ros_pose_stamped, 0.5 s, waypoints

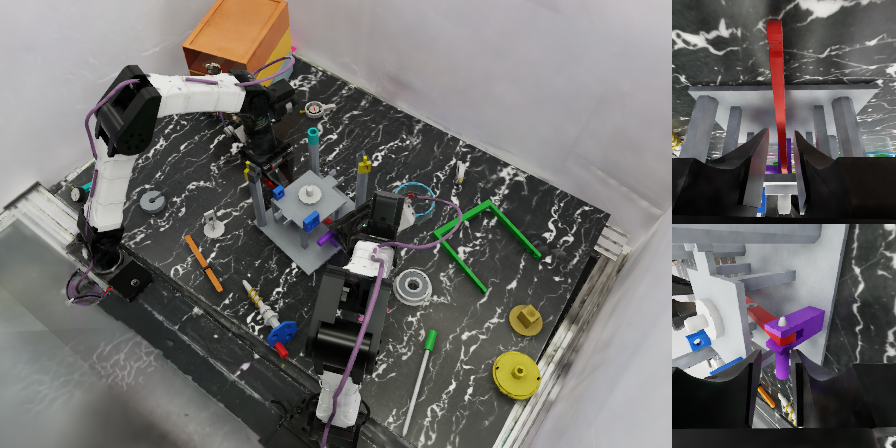R 334 -66 86, 42 61 -67, -12 -70 -71, 29. L 368 120 64, -2 -22 -98, 99 -14 1, 24. Camera -167 -423 1105, 42 31 -85, 60 -80 1
right_pose: {position: {x: 0.3338, y: -0.0658, z: 0.0862}, orientation: {x: -0.904, y: 0.135, z: -0.176, w: 0.366}}
right_gripper: {position: 0.0294}
left_pose: {position: {x: 0.3680, y: 0.1196, z: 0.0635}, orientation: {x: 0.751, y: 0.651, z: -0.079, w: 0.077}}
left_gripper: {position: 0.0237}

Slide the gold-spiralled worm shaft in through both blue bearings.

right_pose: {position: {x: 0.3132, y: -0.0762, z: 0.0951}, orientation: {x: -0.912, y: 0.124, z: -0.143, w: 0.363}}
right_gripper: {position: 0.0289}
left_pose: {position: {x: 0.3669, y: 0.1199, z: 0.0625}, orientation: {x: 0.751, y: 0.651, z: -0.080, w: 0.075}}
left_gripper: {position: 0.0238}
